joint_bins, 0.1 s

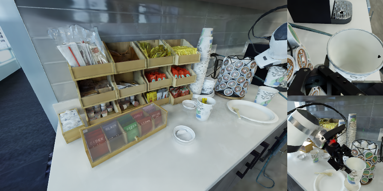R joints -14 -8 -32 -142 -90 135 -54, 297 -476 231, -14 -82 -56, -98 19 -5, 80. Camera 378 476 418, 63 -62 -47, -71 -71 -2

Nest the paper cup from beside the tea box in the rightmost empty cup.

128 132 128 128 125 130 133 231
